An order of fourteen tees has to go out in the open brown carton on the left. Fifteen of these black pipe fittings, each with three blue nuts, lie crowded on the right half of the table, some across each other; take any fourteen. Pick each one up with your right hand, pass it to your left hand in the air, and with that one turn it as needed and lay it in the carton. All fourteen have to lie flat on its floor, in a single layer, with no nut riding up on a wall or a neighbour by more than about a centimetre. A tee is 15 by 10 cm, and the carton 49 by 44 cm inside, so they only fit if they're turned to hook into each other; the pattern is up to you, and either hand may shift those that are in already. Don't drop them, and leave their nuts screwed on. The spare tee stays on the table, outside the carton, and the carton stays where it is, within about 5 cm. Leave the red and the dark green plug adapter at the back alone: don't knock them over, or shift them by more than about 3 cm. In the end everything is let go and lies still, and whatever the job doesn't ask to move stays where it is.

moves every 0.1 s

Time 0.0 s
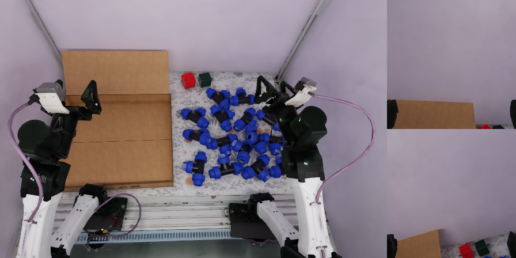C560 R566628366481494598589542519093 L430626354507483598598482490093

R503504508495501503500 L501504501497500500500
R506509517490503506500 L502507503495501500500
R510515527484505511500 L503512504492501500500
R513518532481506514500 L505513504490502499500
R515521532480508517500 L505512502489502499500
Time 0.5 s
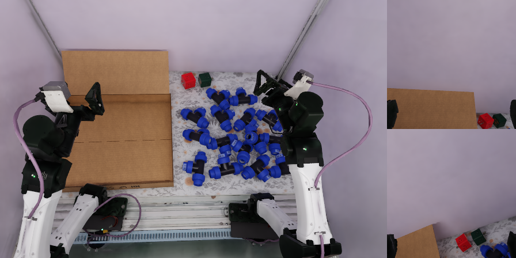C560 R568633374485506599587549510093 L431631357508492599598482490093

R517521529480509518500 L505509500489502499500
R517523527480510519500 L503509498490501499500
R519521523481512519500 L503510497489501499500
R521522522481513519500 L503512496489501500500
R521525521481514519500 L503511496489501500500
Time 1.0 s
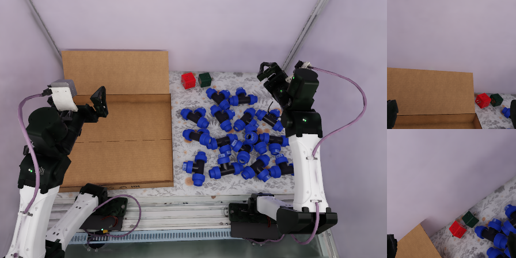C560 R575644389493534594573566482093 L433638358511509599598481491093

R523528520481515518500 L503511495489501500500
R523529518481516518500 L503512495489501500500
R524528516482517517500 L503511494489501500500
R524529515482517517500 L503511493489501501500
R525530512482518517500 L502511492489501501500
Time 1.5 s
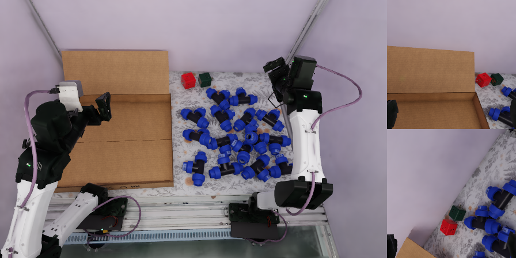C560 R582656397500553585555571456093 L435644358512524596598481492093

R526531511482519516500 L501510491490500501500
R525532509483520516500 L500510490490500501500
R525533507483520515500 L501510490490500502500
R525534504483521515500 L500509489490500502500
R526533503483521514500 L500510489489500502500
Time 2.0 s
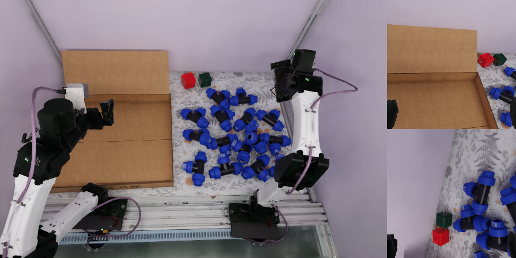C560 R593670404505573568527565429093 L437651356513540591598483494093

R526534500483522513500 L499510488489500502500
R526535499482522513500 L498510488489500503500
R526536496482523513500 L498509487490500503500
R525536494482523512500 L498509486490500504500
R524537491482523512500 L498508485490500504500
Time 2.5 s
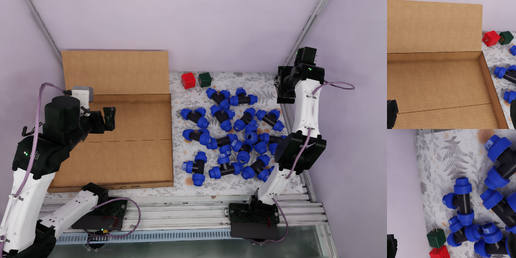C560 R601683406507585552501552414093 L437656353512553584599486495093

R523537489481523511500 L497508485490499504500
R523537487481524510500 L495508485490499504500
R523538485481524510500 L494508484490499505500
R521539481480524509500 L493508483490499505500
R521538479480524509500 L493507483490499505500
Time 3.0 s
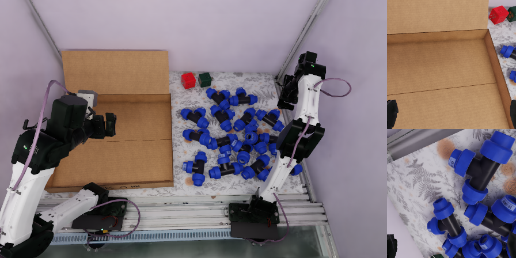C560 R611700405505596529469529409093 L437661348509566575600491495093

R519536478480524508500 L492506483491499505500
R516533477482522507500 L492505484492499505500
R512527477484518505500 L493503486493499505500
R508521478486515504500 L493501488495499504500
R505516480488511503500 L493499490496499503500
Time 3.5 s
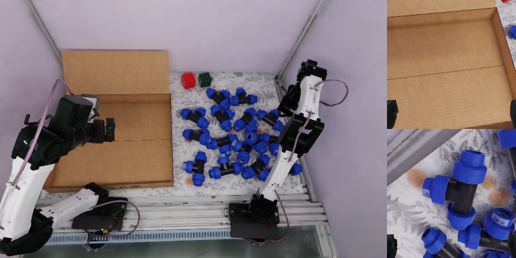C560 R617712401502599512448511415093 L436665344506574567600497495093

R504514482489509502500 L494498491498499502500
R503512483490508501500 L494496492499499502500
R503511484490507501500 L495496493
R502510484490506501500 L495496494500499501500
R502511483490506501500 L496496495500499501500
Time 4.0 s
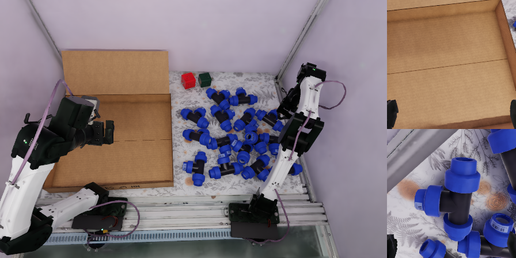C560 R618716400500600507442505418093 L435666343504577564600499495093

R503510484491505501500 L496495495499499501500
R503507484492505501500 L496495495
R502506485492504501500 L496495496
R500506485492503501500 L496495496
R499505486492502501500 L496494497
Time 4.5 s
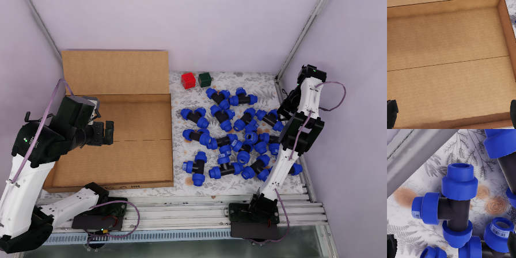C560 R619718399499600504440503420093 L435666342503578562600500495093

R498503487493502500500 L497494497
R499501487494502500500 L497494497
R499501488494502500500 L498495497
R499501489495501500500 L498496498
R499501491496501500500 L498498499
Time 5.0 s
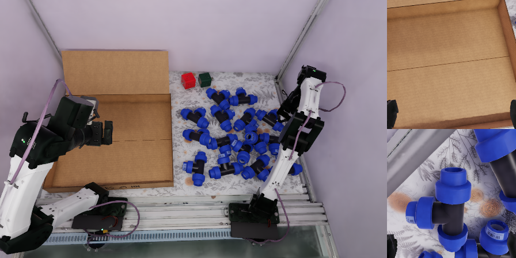C560 R619718397499600501439500421093 L435665342503578563600500496093

R499500495
R500500497
hold
hold
hold
hold
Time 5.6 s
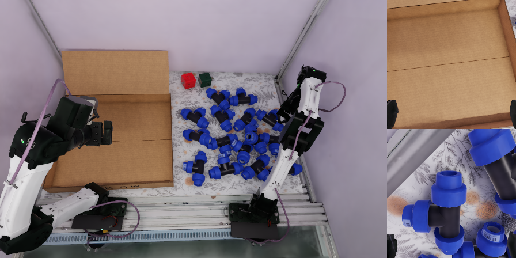C560 R619718395499600499438498421093 L435665342503578563600500496093

R500504501500500498486
R499508502500500496486
R499513503501500493490
R500513506503500490500
R500510510506500489500
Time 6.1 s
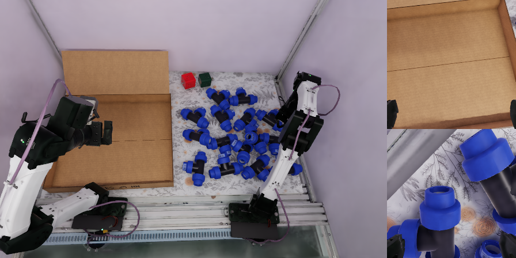C560 R619727392502600491437494423080 L435665342503578563600500496093

R500504514508499488500
R502501516510499490500
R504502515510499492500
R505506514509499494500
R504508513508499495500
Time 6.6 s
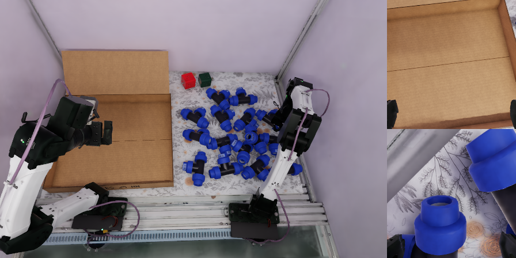C560 R619735393508599492437499422080 L435665342503578563600500496093

R504508513508499496500
R504509512508499496500
R504510511507499497500
R505509511506499497500
R505505511506499497500
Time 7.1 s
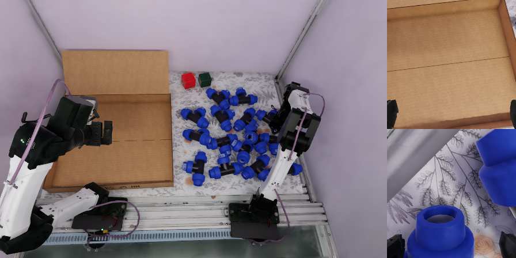C560 R620742394510599495437502422080 L435665342503578563600500496093

R504502510505499498500
R504505507504499498500
R503505506503499498500
R503508505503499499500
R503509505502499499500
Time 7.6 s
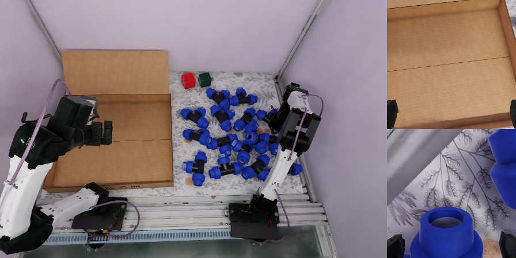C560 R620744395510599497437504422080 L435665342503578563600500496093

R504510505
R502508505
R502508504
R501506503
R501505503
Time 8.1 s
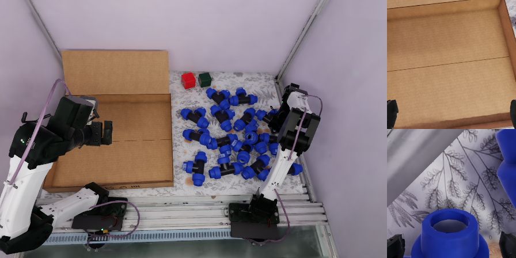C560 R620745395511599498437505422080 L435665342503578563600500496093

R501505503
R501505502
R501505502
R501503501
hold
hold
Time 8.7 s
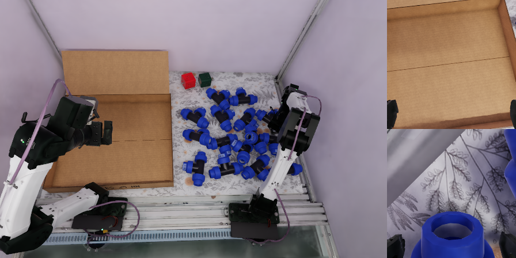C560 R620746396511599499437506422080 L435665342503578563600500496093

hold
hold
hold
R500499500500500500461
R500499500500500500461
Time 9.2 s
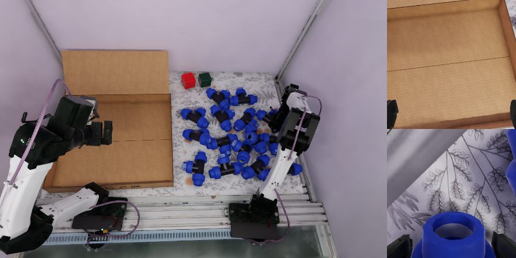C560 R621746396511599499438506422067 L435665342503578563600500496093

R500499500500500500474
R500499500500500500487
R500499500500500500487
R500499500500500500487
R500489500 L507502505500500496500
R500479500 L514503510501499492500
R498464501501500500490 L523505516501498487500
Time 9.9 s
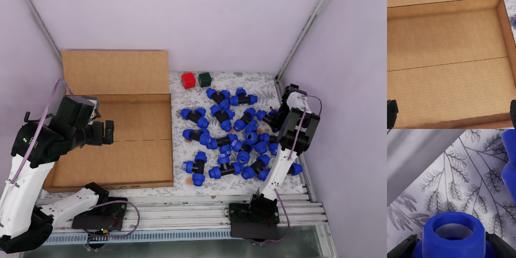C560 R620746395511599497438505422055 L436666343504578563600497496093

R496451505503499500490 L528504519502498482500
R497453507505499500490 L525501516502498484500
R488452512509497501490 L525499515502499484500
R479451516513496503490 L525498515502499484500
R472446521517494504490 L525501516502499484500
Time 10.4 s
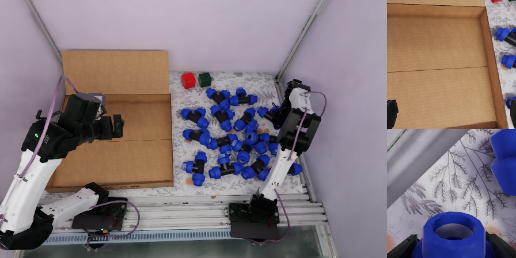C560 R620738396510599498439505421055 L443668348514576564598482499093

R463442530522492506490 L526501516501499483500
R457442533524490507490 L527500517501499482500
R457448533524490507490 L526499516501499482500
R455453532524490508490 L527499516501500482500
R454456532524489509490 L527498516501500482500
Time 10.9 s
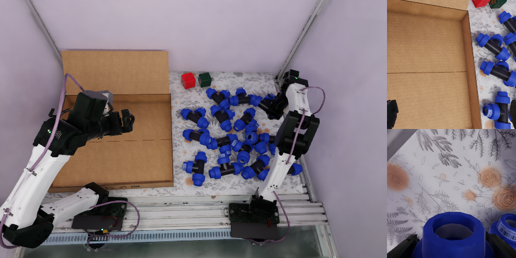C560 R608726404503599516445515418055 L451671353526573563594466501093

R457459530523490509490 L524497515501500483500
R455456531525489509490 L525497516501500482500
R453454531526488509490 L525497515501500481500
R455454529525488509490 L523497514501500482500
R452452530526487510490 L524496514501500482500
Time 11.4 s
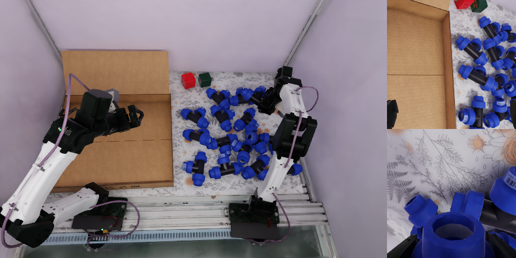C560 R595721410493595531452524416055 L459673357538568563586450502093

R450451530527486510490 L525495514501501481500
R454453526526487509490 L522495513501501483500
R451451525527485510490 L523495513500502482500
R448448524528484511490 L524494513500502481500
R453449523527485510490 L522494511500502483500
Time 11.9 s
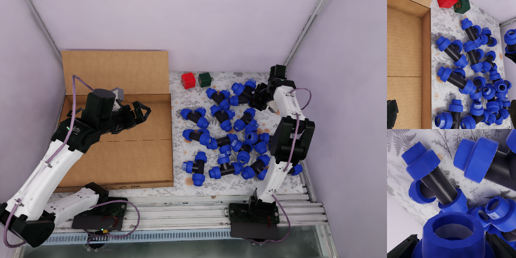C560 R582716414480588544460534415055 L466674361550561562576435503093

R449447521528484511490 L523495510499503482500
R446445520529483511490 L523494509499503481500
R452448517527484510490 L520494508500503483500
R448445515528483511490 L521494508499504482500
R446443513529482512490 L522492508499504481500
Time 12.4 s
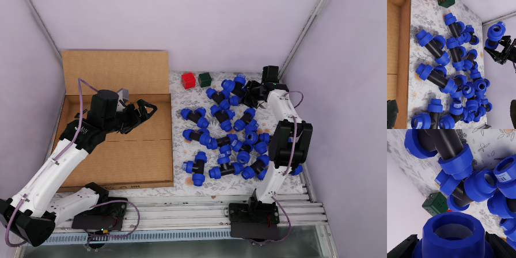C560 R568712417467578554468544416055 L472676363560553559564423504093

R452445511527484511490 L519492507500504483500
R448443507528482511490 L520493505499505483500
R445441505530480512490 L520492504499506482500
R452444504527482511490 L517492503499505484500
R448442500528480512490 L518493502499506483500
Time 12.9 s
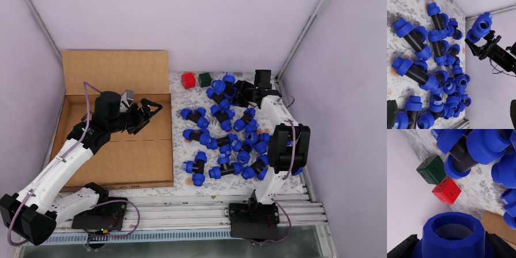C560 R555708416453566558475554419055 L478678365571544555550414505093

R446440497530479512490 L518492500499507482500
R453444495528481511490 L516492500499507484500
R450442490529479512490 L515492498499508484500
R448440488530478512490 L516491497499508483500
R456442489528481511490 L514492497499508485500
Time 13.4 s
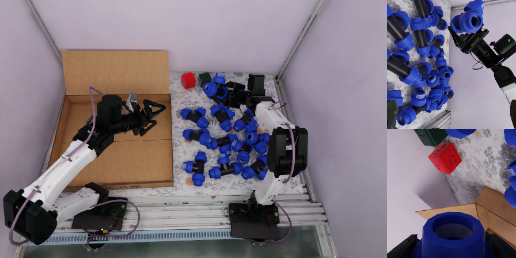C560 R544705414440554559482562424055 L482679364579535550537407506093

R453443483529479511490 L514493494498509485500
R452442478530477512490 L514491493498510484500
R459445480528480511490 L511492493499509486500
R456445474528478511490 L511494491498510486500
R455445470530477512490 L511494489498511485500
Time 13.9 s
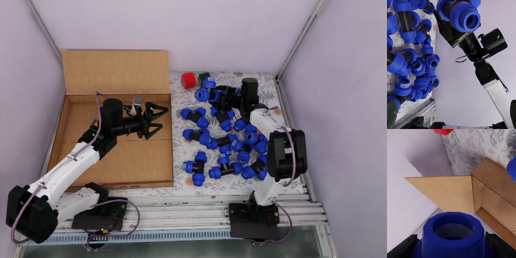C560 R531702407426540554489572431055 L487681362588524541523403510093

R461447471528479511490 L509494489498510487500
R461449466529478511490 L508496486497511487500
R462449463530477512490 L508494484498512487500
R466450464528479511490 L507494485499511488500
R466452458528477511490 L506496482498513489500
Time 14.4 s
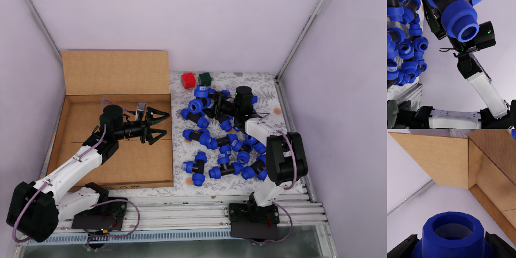C560 R520701397415527545494580440055 L489683357594515531511402514093

R467452455529477511490 L505496480498514489500
R471455456528478511490 L504497480498513490500
R471458451528478511490 L504500478497513490500
R474460450529478511490 L503499477497513491500
R476462449528479510490 L503499477498514491500
